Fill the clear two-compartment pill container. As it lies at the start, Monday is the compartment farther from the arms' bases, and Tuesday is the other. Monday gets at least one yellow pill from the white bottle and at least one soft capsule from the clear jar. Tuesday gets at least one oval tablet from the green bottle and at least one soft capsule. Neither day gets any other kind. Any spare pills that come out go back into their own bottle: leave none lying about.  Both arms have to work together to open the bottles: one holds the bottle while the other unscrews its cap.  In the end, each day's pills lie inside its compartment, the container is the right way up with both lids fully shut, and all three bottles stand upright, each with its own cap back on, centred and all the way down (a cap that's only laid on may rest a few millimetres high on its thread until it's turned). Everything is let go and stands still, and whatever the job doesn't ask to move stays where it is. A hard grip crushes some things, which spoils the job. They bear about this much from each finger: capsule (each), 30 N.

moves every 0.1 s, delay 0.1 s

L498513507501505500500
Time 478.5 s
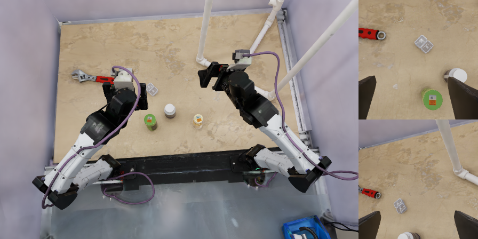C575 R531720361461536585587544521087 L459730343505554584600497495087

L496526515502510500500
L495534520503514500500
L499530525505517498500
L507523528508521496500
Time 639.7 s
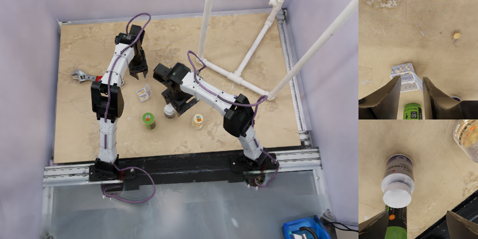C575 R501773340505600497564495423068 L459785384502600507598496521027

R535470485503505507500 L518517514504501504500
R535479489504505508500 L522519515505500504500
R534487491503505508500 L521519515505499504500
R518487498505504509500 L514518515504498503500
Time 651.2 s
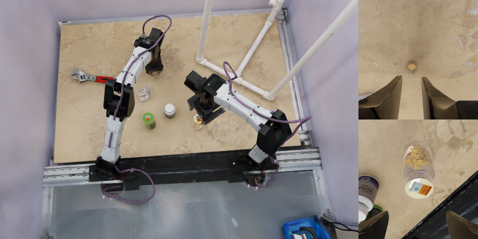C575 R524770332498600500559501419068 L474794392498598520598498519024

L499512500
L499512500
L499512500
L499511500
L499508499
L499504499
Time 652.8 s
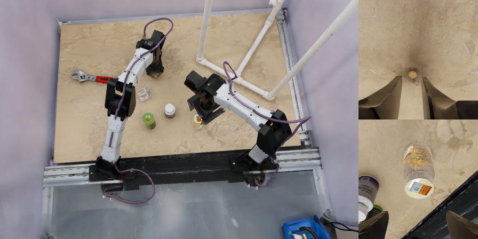C575 R524770332498600500559501419068 L474799391495598519598501520024

L500505502
L500504502
L500502502
L500501502501500499495
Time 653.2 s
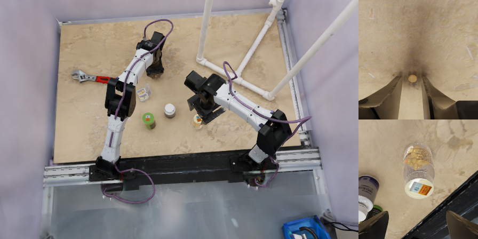C575 R524770332498600500559501419068 L474800391496598519598501520024

L500501501500500499495
L500501501500500499494
L499501501500500500494
L499501500500500500495
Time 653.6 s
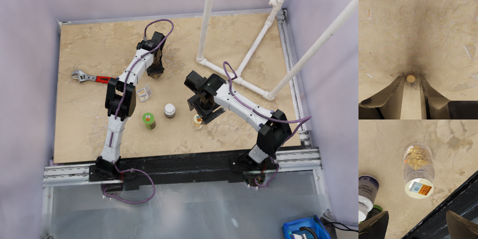C575 R524770332498600500559501419068 L474800392496598519598500519019

L499501500500500500494
L499501499500500500494
L499501499500500500495
L498501499499500501495
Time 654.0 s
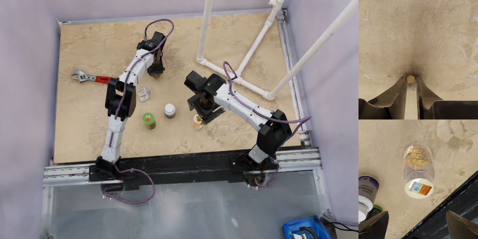C575 R524770332498600500559501419068 L475800392497598520598499519010

L497501499499500501495
L496501499499500501495
L496501498499500501495
L497501498499500501495
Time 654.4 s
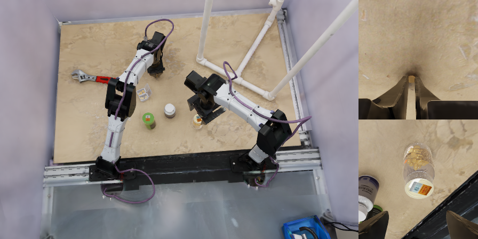C575 R524770332498600500559501419068 L475800392497598520598499519008

L497501498499500501507
L497501498
L497501498
L497501499
L497501499
L497501500
L498501500
L498501500
L498501500
L498501500
L498501500
L498501500
L498501500
L498501500
L498501500
L498501500
L498492500
L498483500
L492476497
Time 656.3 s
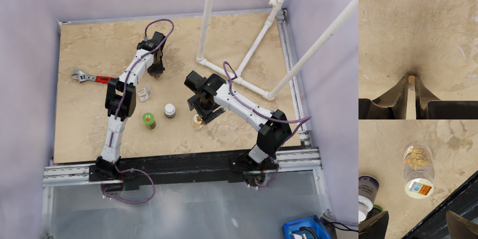C575 R524770332498600500559501419068 L474800391496598519598500520008

L491469496
L488467494503501497500
L484465491505502495500
L480462489507502494500
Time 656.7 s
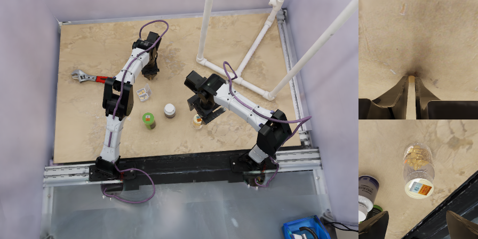C575 R524770332498600500559501419068 L466800388491599513598506521008

L479461494509502493500
L486464496511503493500
L492468494511504492500
L504473489511504492500
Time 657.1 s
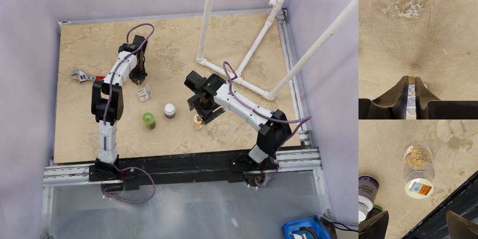C575 R524770332498600500559501419068 L453796380489599510597508523008

L513476489511504492500
L519477496511504492500
L523479501511504492500
L524481503511503492500
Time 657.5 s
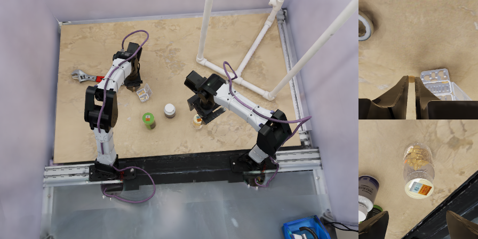C575 R524770332498600500559501419068 L450795372489599510597508522008

L524482501510503492500
L525481502510503492500
L525480506511502492500
L524482509511502492500
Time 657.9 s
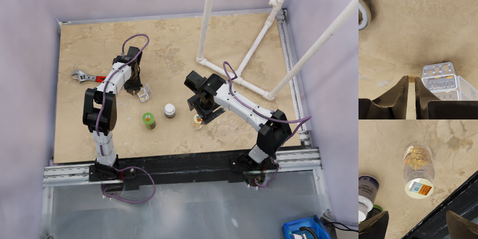C575 R524770332498600500559501419068 L450796368489599510597508521008

L524485511510502492500
L523487512510502492500
L523486512509502492500
L523485512509502492500
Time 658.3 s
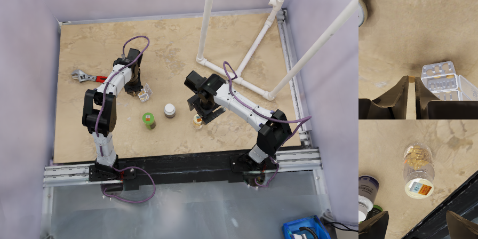C575 R524770332498600500559501419068 L450797367490599511598508521008

L523482513509502492500
L523482513509502492500
L523482512508502493500
L523482511508502493500
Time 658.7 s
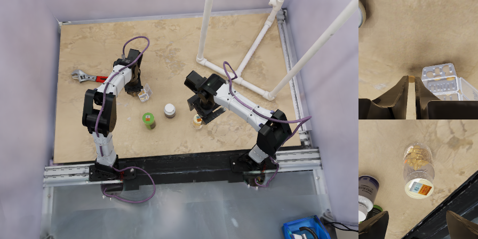C575 R524770332498600500559501419068 L451797367490599513598507520008

L521482510508501493500
L516484510507500494500
L509490508504499495500
L504497505502499498500
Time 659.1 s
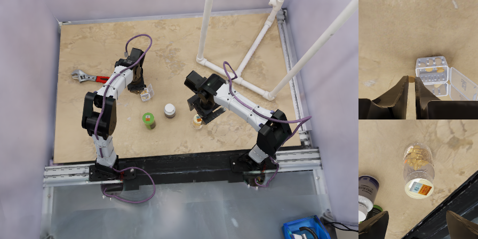C575 R524770332498600500559501419068 L455793369495598519598501519008

L501501503
L500501502
L499501501
L499502501
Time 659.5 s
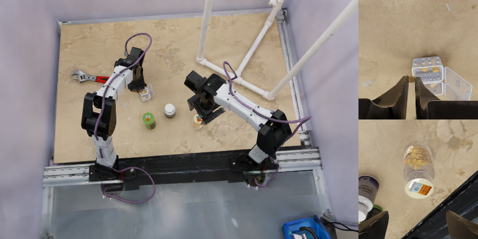C575 R524770332498600500559501419068 L456793370496598520598500520008

L499502500
L499502500
L499503499
L499503499
L499503498
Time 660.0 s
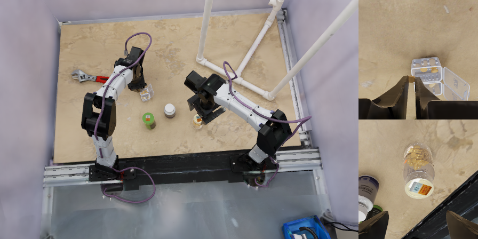C575 R524770332498600500559501419068 L456792370496598521598499520008

L499503498
L502503499
L505502499
L508502500
L510503500
L509504500
L505505498
L502504498
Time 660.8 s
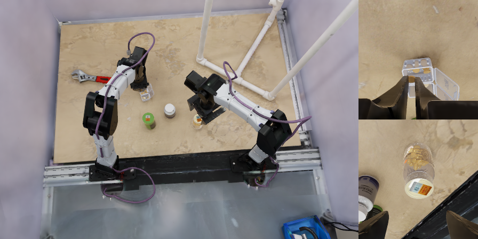C575 R524770332498600500559501419068 L459793371497598521598499519008

L500502499
hold
hold
L500501499
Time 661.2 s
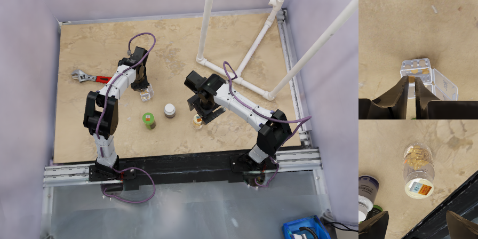C575 R524770332498600500559501419068 L459793371497598521598499519008

hold
hold
L499500498
L498500499
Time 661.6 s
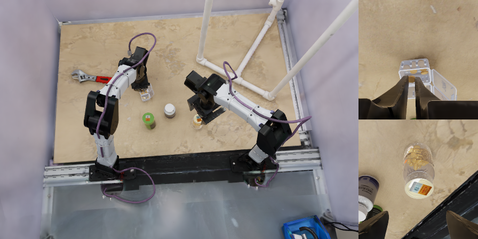C575 R524770332498600500559501419068 L460793371497598520598499520008

hold
hold
hold
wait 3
L500500500500500500514
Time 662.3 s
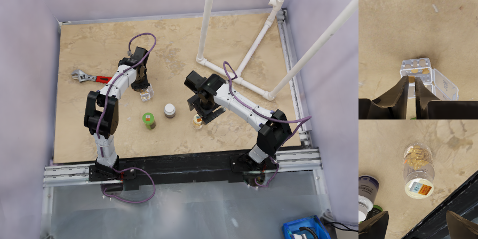C575 R524770332498600500559501419068 L459793371496598520598500520008

L500500500500500500510
L500500500500500500507
hold
hold
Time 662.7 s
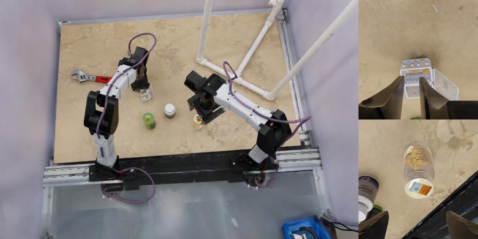C575 R524770332498600500559501419068 L459793371496598520598500520019

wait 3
L498489499
L497477499
L495464498502502499500
L495455497504504498500
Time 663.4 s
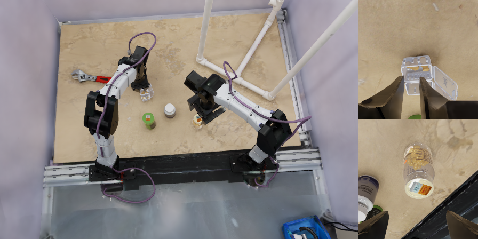C575 R524770332498600500559501419068 L459790371496598519598500520019

L496456495509511496506
L498456496514516495506
L500462497517521493510
L502472497518523493506
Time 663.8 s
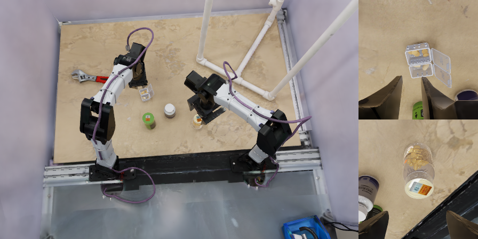C575 R524770332498600500559501419068 L458779370500596529599497510025

L505479499518524492510
L507480502519525492506
L510479504521525491510
L512477504522525490506
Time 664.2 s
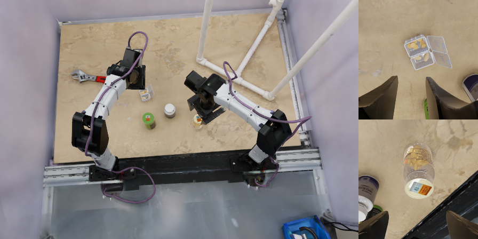C575 R524770332498600500559501419068 L458775368510592538599493492035

L514477503523526490509
L516477503523526490506
L517478502524527490510
L519478501524527490506
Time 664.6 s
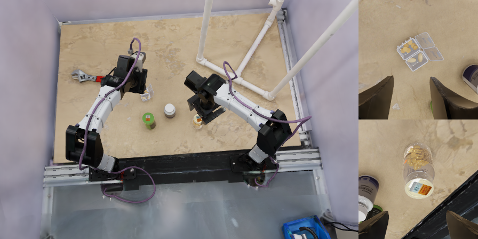C575 R524770332498600500559501419068 L461772366525584549595489471045

L519478500524527490509
L520476500525527490506
L520476500525527490510
L520475498525527490506
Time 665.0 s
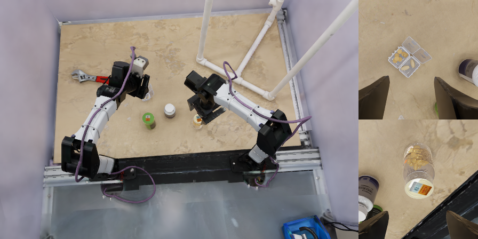C575 R524770332498600500559501419068 L464769365541573554586489450056

L521475497525527490509
L521474496526527490506
L521474495526528490510
L521474494526528491506
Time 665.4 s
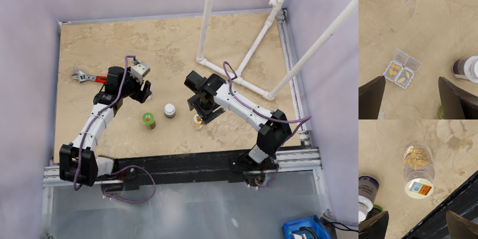C575 R524770332498600500559501419068 L468765363559559555571493430067

R501509500 L521474493526528491509
R502516500 L520474492526527491506
R502517500 L516477493522522492500
R500517502 L514478493520520492506
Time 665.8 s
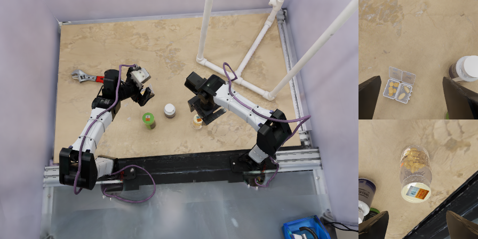C575 R525773331500600499559499419068 L472762363572547551558501418076

R497514505502500502500 L513480492518519493506
R497515505 L512482491517517494500
R497513505 L511484491516516494500
R496511505 L509486491513513495500
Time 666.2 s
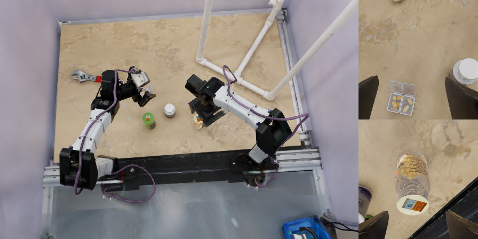C575 R525777331500600498558499419068 L475759362580539546547508412081

R496510504 L508486491514514495506
R497510504 L509485490514515495506
R498511503 L509486489515516494500
R498511503 L509488489514516495500
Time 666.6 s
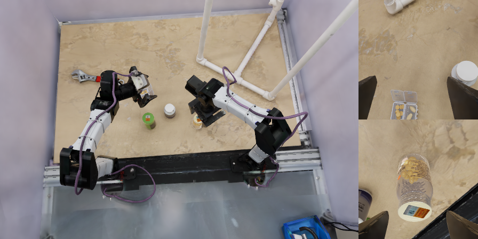C575 R525779332500600499558499419068 L477757361585533542540514409086

R497508503 L507491490512513495500
R497506503 L505493491509510497500
R498504503 L504496492507507497500
R498504503 L503498493505506498500
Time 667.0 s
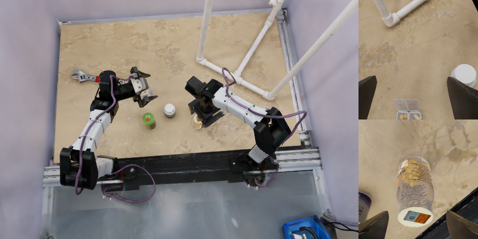C575 R525781332499600499558500419068 L478754361588528538534519408086

R499503502 L502498493505506498500
R499503502 L502498493504505498500
R499503502 L502498494503505498500
R499502501 L501498496503503498500
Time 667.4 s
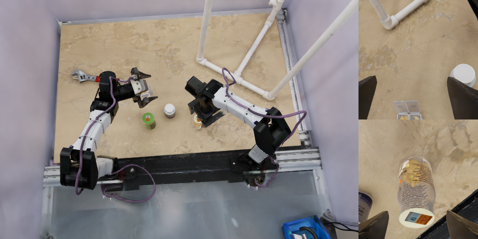C575 R525781332499600500558500419068 L478755360590526536531521407086

L501497498502502499500
L500498499
L500498500
hold
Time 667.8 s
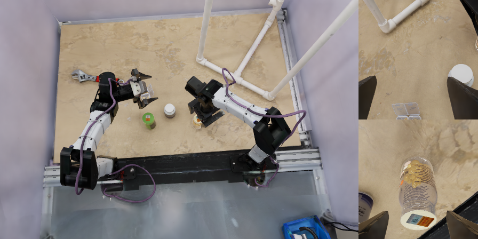C575 R524782332499600500558501419068 L479754359591524534529522407086

hold
hold
R500500500500500500460
R500500500500500500460
R500500500500500500460
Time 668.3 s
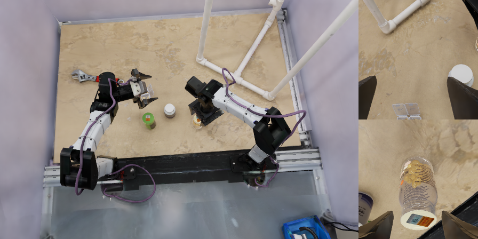C575 R524782332499600500558501419048 L479754359591524534529522407086

R500500500500500500462
R500500500500500500462
R500500500500500500462
hold
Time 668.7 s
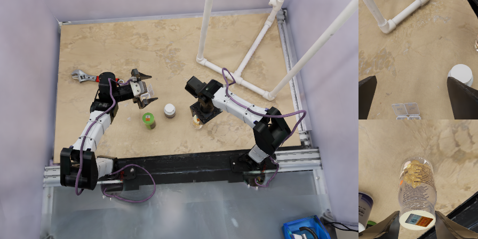C575 R524782332499600500558501419039 L479754359591524534529522407086

hold
R501485500500500501490 L500498501
R501470500500500503490 L500498501
R501469500 L500498501
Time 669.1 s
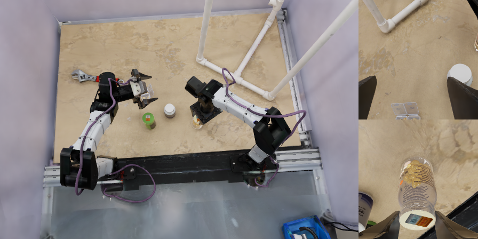C575 R525781332499600499559500419039 L479754359591524534529522407086

R500457501500500508490
R502450499500500513490
R503447498500500515490
R497444503500499519490
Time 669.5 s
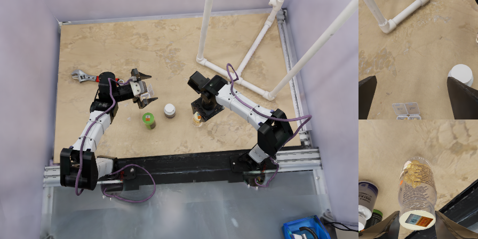C575 R525772334491600499557504418039 L479754359591524534529522407086

R491445507500498522490
R489457507499498518490
R483464514499498519490
R477467519499497520490
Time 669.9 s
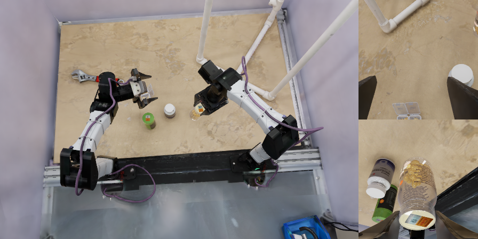C575 R524762337477597499555512417039 L479754359591525535529522407086

R475470522500497519490
R472473528500498520490
R469473530500497521490
R467472532501498522490
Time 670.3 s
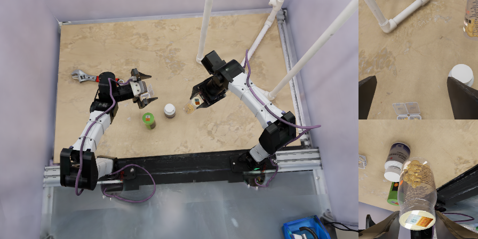C575 R518757344462593495553517417039 L479754359591525535529522407086

R464473536502498523490
R464475534503498523490
R466476532503498523490
R473478524504498519490
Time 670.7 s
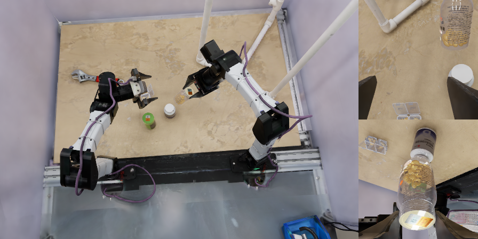C575 R510755354449586494549523416039 L479754359591525535529522407086

R476481520504498517490
R478483518504498516490
R478484518504498516490
R480485519504499515490
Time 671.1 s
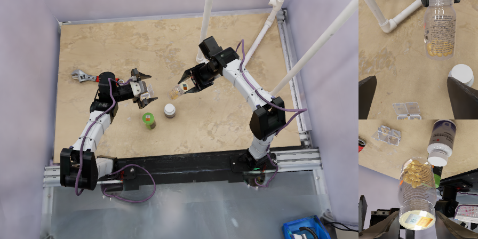C575 R506755357442581493548527416039 L479754359591525535529522407086

R482485517504499513490
R483484514504499512490
R484485513503499512490
R484484513503500512490
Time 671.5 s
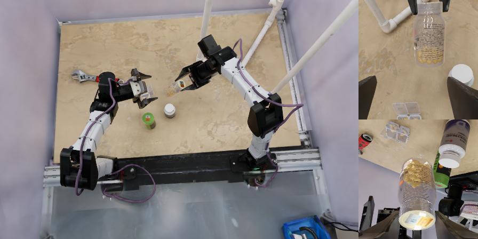C575 R504756360437577493547530417039 L479754359591525535529522407086

R485484514503500512490
R487485512503500510490
R489485509502500509490
R491484507502500508490
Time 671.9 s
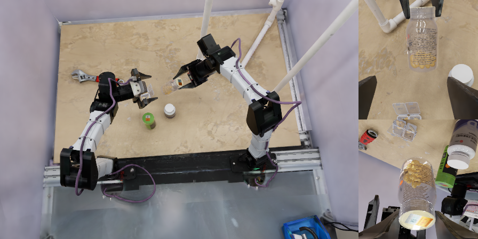C575 R501756363434575493546533418039 L479754359591525535529522407086

R492483506502500507490
R492484505502500507490
R492484505501501507490
R493485505501501506490
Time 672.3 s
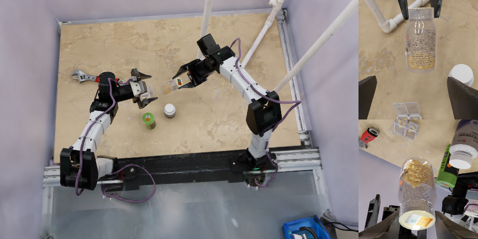C575 R501756363432573493545534418039 L479754359591525535529522407086

R495487504501501504490
R497491503501500503490
R499496501
hold
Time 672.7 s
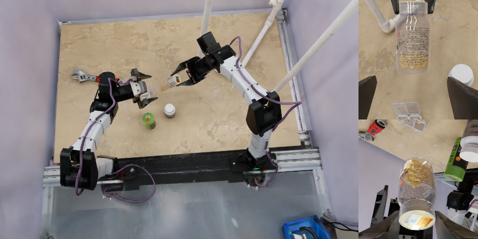C575 R499752364428570495543538418039 L479754359591525535529522407086

hold
R501502499
R501502499
R501502499
R501502500
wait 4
L512502507
L524504514499500501500
L523504514
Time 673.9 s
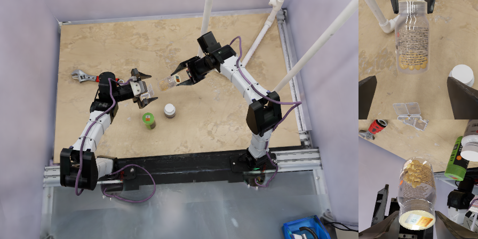C575 R499752364428570495543538418039 L480754359591524534529523407086

L523508517497498501500
L519509516498496501500
L519509516498496501500
L520509513498497501500
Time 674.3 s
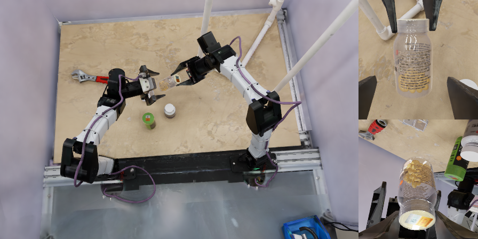C575 R499752364428570494543537418039 L487755362591526533528522407086

L515507513499497500500
L513506512
L511506510
L509506508
